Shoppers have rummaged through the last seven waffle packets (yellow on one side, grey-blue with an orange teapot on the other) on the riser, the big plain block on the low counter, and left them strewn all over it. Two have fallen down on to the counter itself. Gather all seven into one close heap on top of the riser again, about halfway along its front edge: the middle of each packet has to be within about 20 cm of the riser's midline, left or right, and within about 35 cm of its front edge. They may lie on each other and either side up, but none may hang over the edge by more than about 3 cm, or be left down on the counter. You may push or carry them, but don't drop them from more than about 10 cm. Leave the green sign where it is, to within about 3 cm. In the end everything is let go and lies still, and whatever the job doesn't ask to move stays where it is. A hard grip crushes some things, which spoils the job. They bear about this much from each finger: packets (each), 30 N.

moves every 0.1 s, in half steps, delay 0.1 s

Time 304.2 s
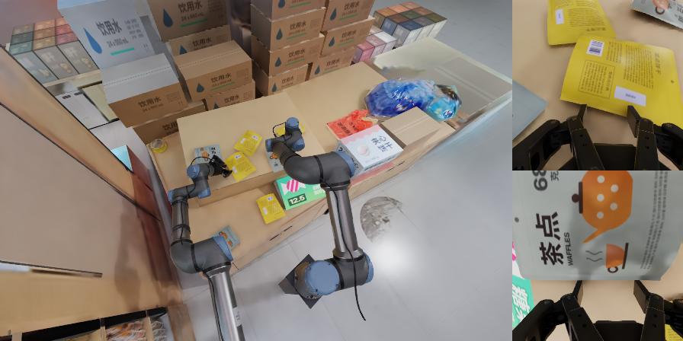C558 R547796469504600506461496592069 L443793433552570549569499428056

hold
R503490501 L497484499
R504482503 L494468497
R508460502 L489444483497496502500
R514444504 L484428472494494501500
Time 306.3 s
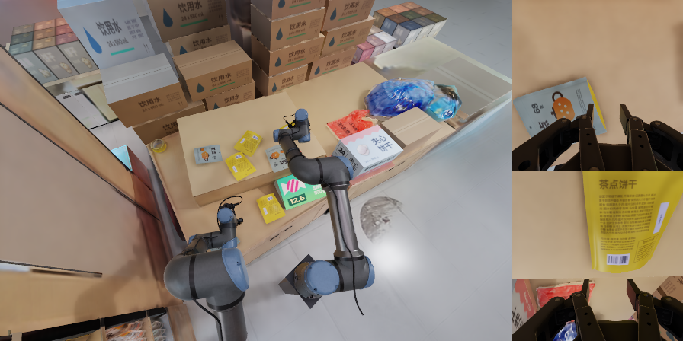C558 R577776514526583550439474575052 L455815338500599512595496532037

R546508570518492483494 L522548367487452521500
R542506564516492484500 L520542379488458520500
R531508543509496488500 L513532413492470514495
R523508529507496492500 L510522440494478510495
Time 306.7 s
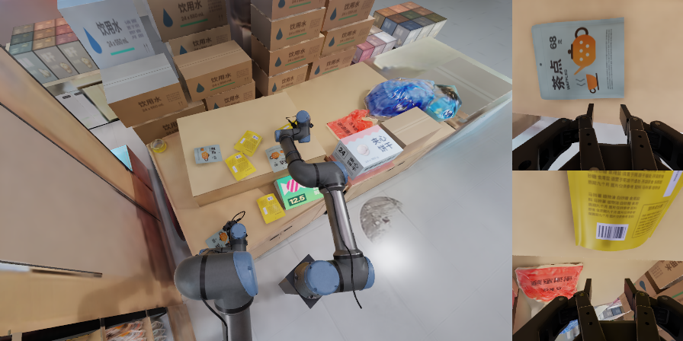C558 R584776526531573561432472568046 L459823315486599501581511558037

R510508510 L504510475498490505500
R505508504 L502506487
R502508499
R502504499
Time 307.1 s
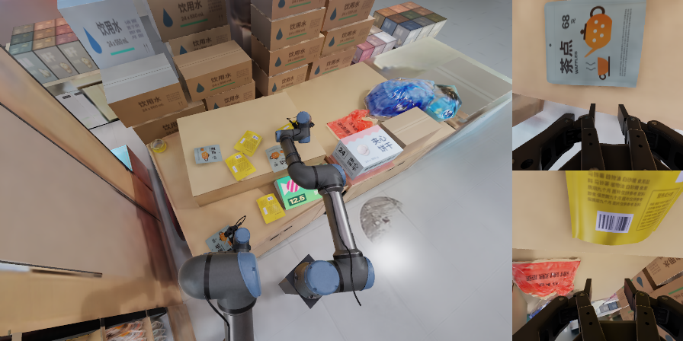C558 R586777529532571563431472567046 L460825310482598499576515563032

R502508499
R502508499
hold
R502504499
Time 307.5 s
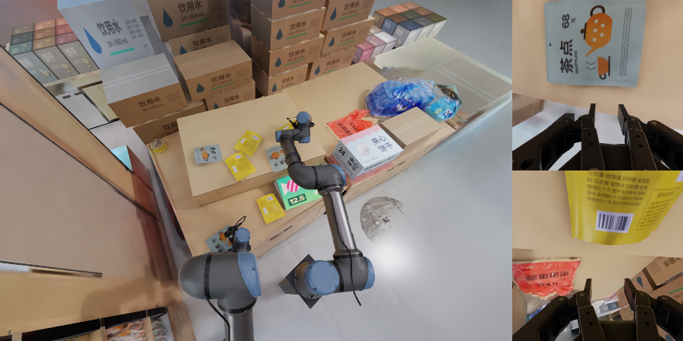C558 R586777529532571563431472567046 L460825310482598498576515563032

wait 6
R500510500
R498520501501496502500
R499542503501492502500
R501554506500488504500
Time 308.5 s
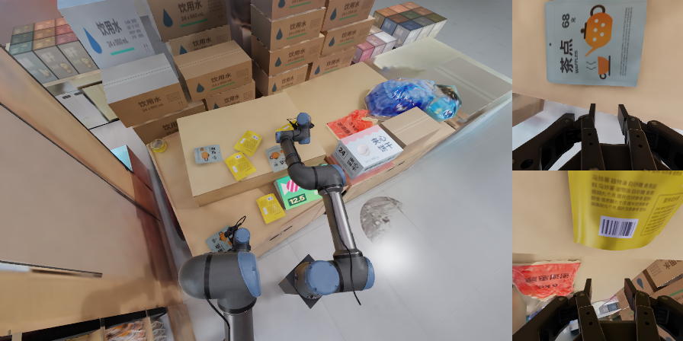C558 R586780529531571563430472566046 L460826309482598498576515563032

R492560502499488503500
R481552499500490504500
R456532488501494502500
R436520480
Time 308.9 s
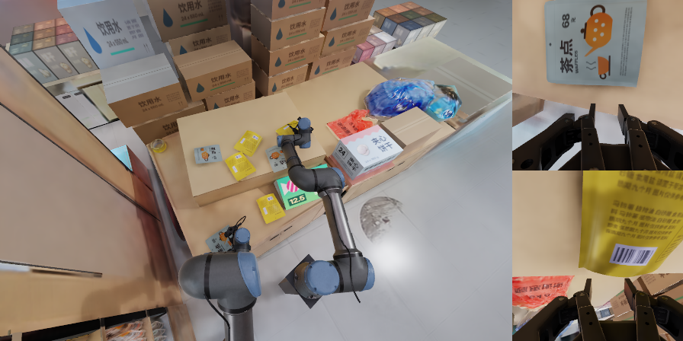C558 R584790529525572565426471561046 L460826309482598498576515563032

R414502472
R407490472
R401488470
R400490469
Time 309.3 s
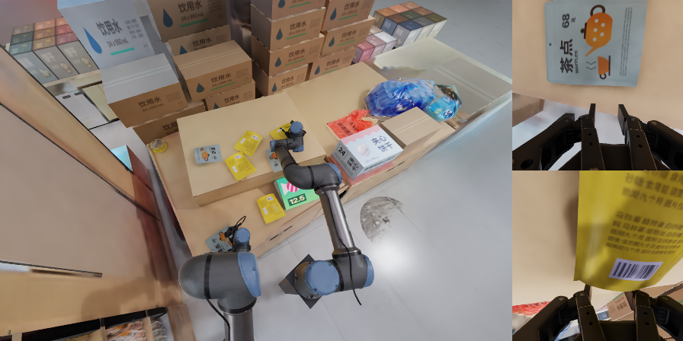C558 R570793524524572565426471560046 L460826309482598498576515563032

R399490471
R398490470
R400490469
R400488469
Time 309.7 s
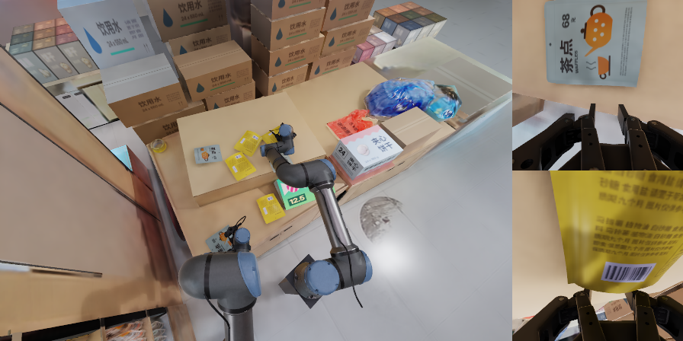C558 R552793518524572565426471560046 L460826309482598498576515563032

R409490473
R418490477
R442492482
R459492488
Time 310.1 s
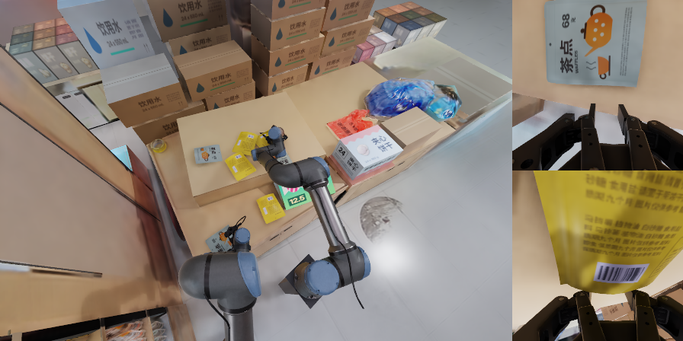C558 R536792512524572565426471560046 L460826309482598498576515563032

R482490496
R491490500
R497492502
R498492501
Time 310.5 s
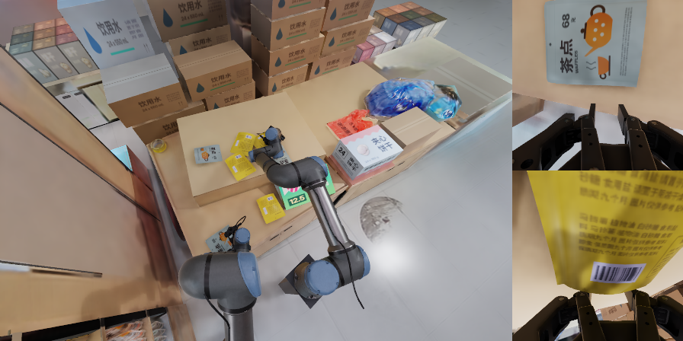C558 R533792511524572565426471560046 L460826309482598498576515563032

R498492501
R498492501
R498496501
hold
hold
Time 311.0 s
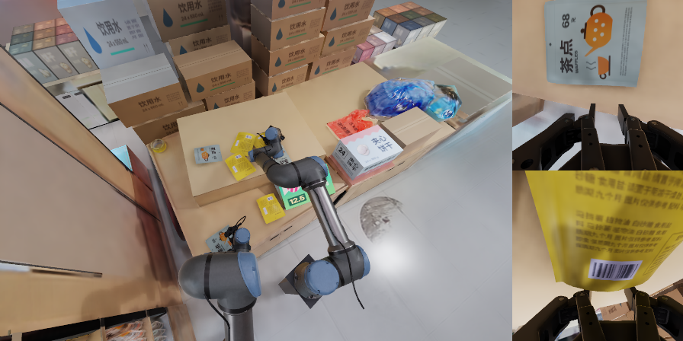C558 R532791511524572565426470560046 L460826309482598498576515563032

hold
R504484503
R506470503
R503444501499500503500
R498430497
R464430485495502512500
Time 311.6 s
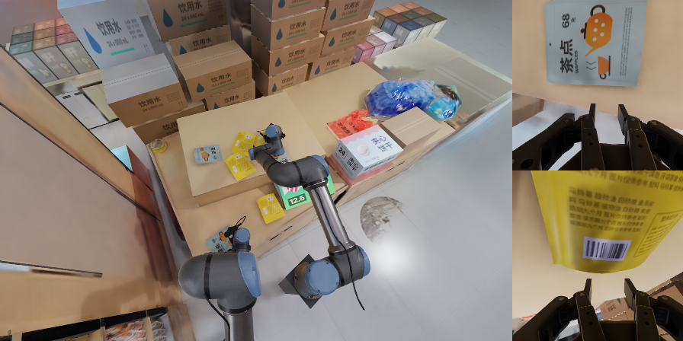C558 R533785512524572565426470560046 L460826309482598498576515563032

R435442474494504517500
R390468458490506526500
R370486451490506528500
R354502446488506532500
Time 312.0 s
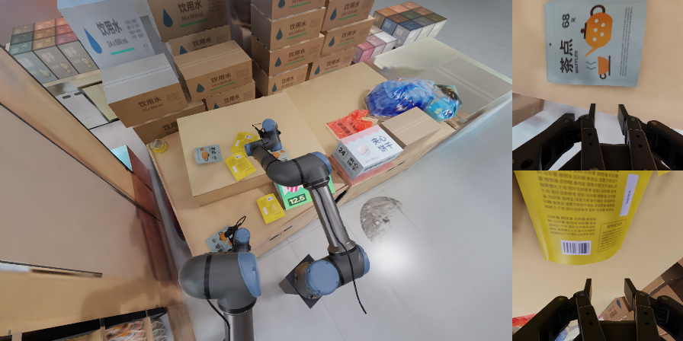C558 R519775507517577561432464564046 L460826309482598498576515563032

R351504446488506532500
R351504446486506533505
R353504445487508530505
R353504445487508530507
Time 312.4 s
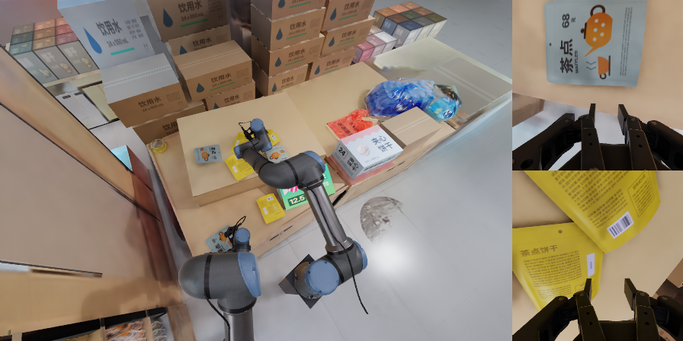C558 R492775497503584555443456569049 L460826309482598498576515563032

R352506443485508531500
R351504446485508531500
R351504446485508531500
R351504446484508529500
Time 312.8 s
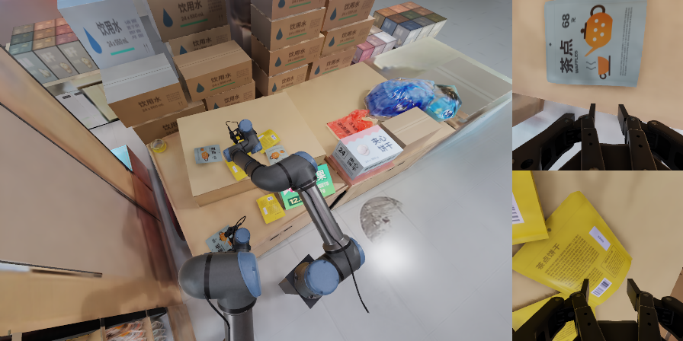C558 R465775487489587548456453576053 L460826309482598498576515563032

R353512445483508530500
R353510445482508529507
R353510445482508529507
R352508443482508529508
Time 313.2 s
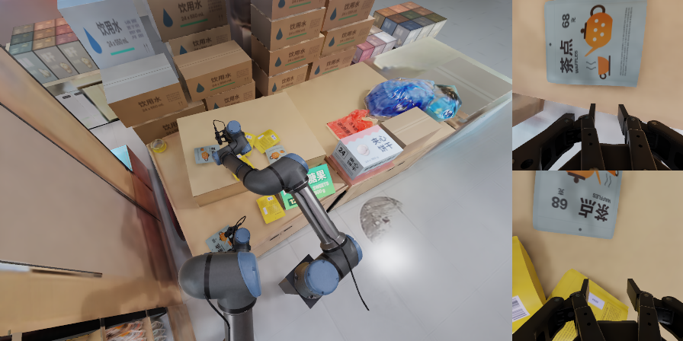C558 R438775477474588539469454583057 L460826309482598498576515563032

R352510443482508529500
R352512443481508527500
R353512445481508527500
R353512445478508526505
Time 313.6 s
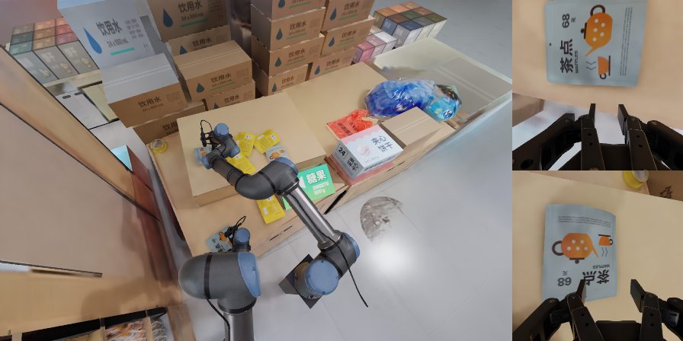C558 R410776467460586531481459589062 L460826309482598498576515563032

R354514444478508526505
R368514448480506522507
R381514454482506521500
R418512468487504514500
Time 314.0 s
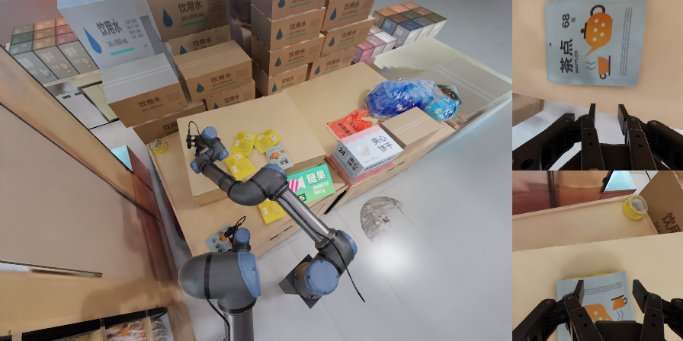C558 R385776458448582523491468594068 L460826309482598498576515563032

R444512478490502510500
R478512489
R490510494
R501510497
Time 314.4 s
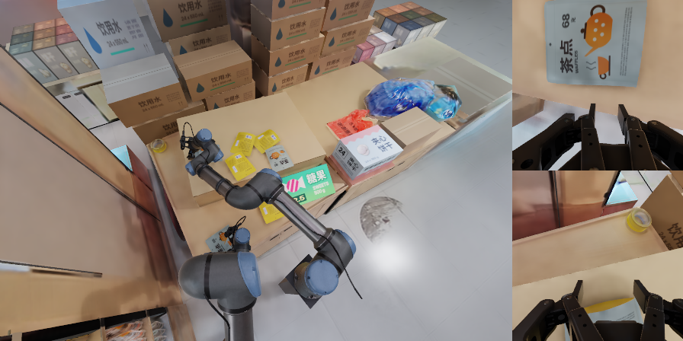C558 R375777454443580519495473596069 L460826309482598498576515563032

R501508497
R500504500
R500504500
R500504500
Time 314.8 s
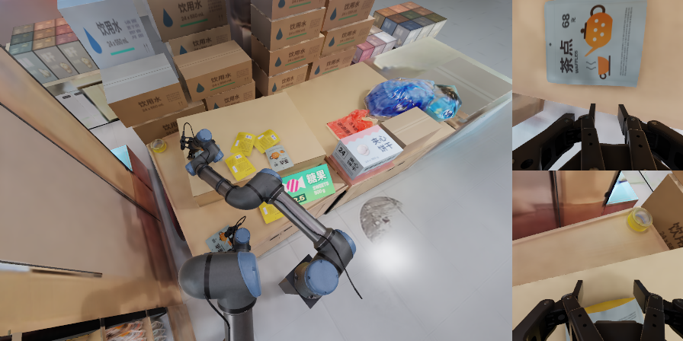C558 R375777454443580519494473596069 L460826309482598498576515563032

R502506499
R502506499
hold
hold
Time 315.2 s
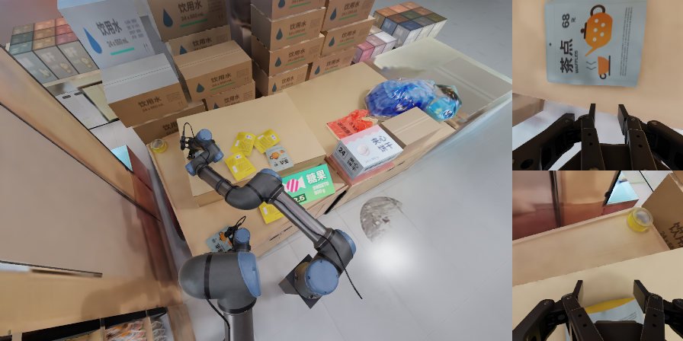C558 R375778454443580519494473596069 L460826309482598498576515563032

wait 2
R500510500
R500518500
R499540498
R499552498
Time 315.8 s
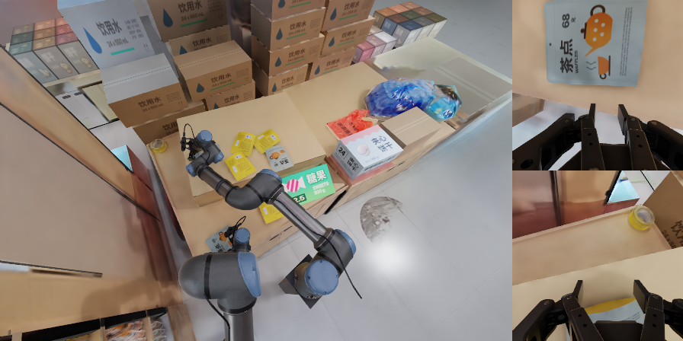C558 R375781454443580519494473596069 L460826309482598498576515563032

R507558501
R514552504
R536534512
R554522518
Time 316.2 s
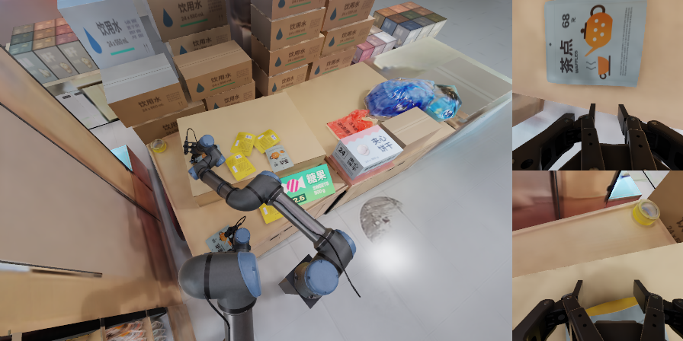C558 R377790454443580519494473596069 L460826309482598498576515563032

R575504527
R581488535
R591488536
R591490536
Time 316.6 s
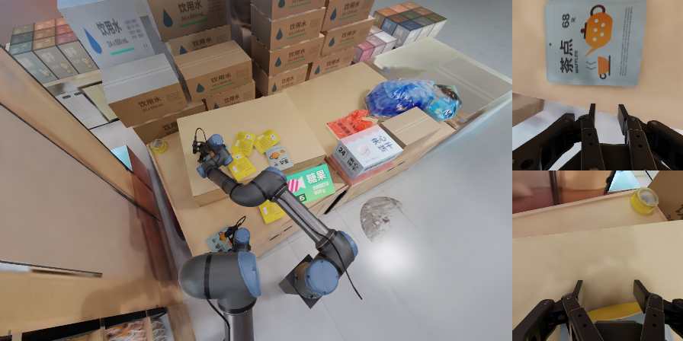C558 R390793459443580519494474596069 L460826309482598498576515563032

R591492536
R591490536
R585490533
R574490530
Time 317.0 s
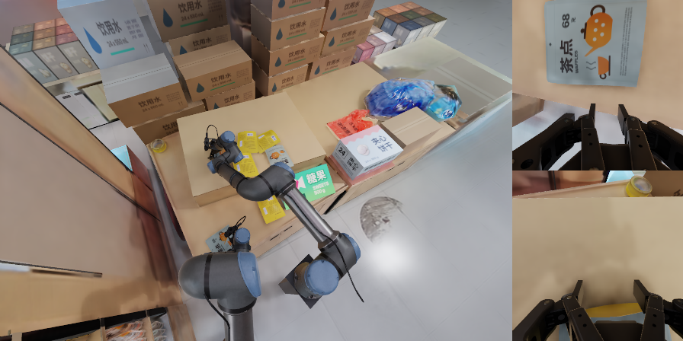C558 R407793465443580519494474596069 L460826309482598498576515563032

R551490522
R534490516
R514490508
R505492504
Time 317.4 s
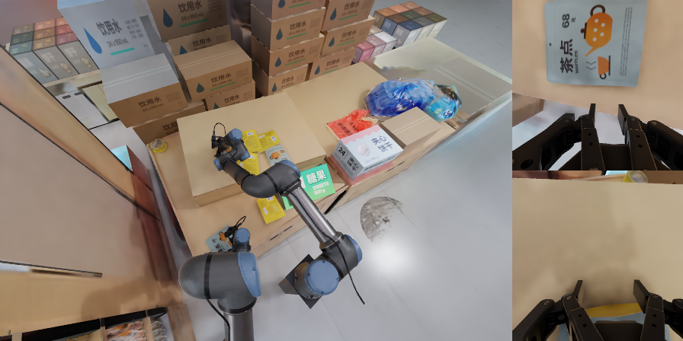C558 R416793468443580519494474596069 L460826309482598498576515563032

R499492503
R498492501
R498490501
R498490501
R498494501
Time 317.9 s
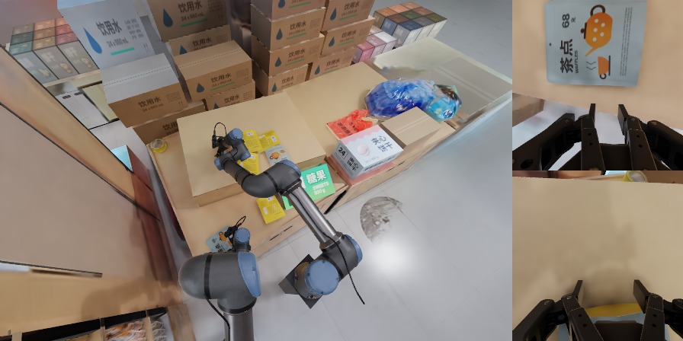C558 R417793468443580519494474596069 L460826309482598498576515563032

hold
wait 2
R497484499
R495470498
R490444487495506498500
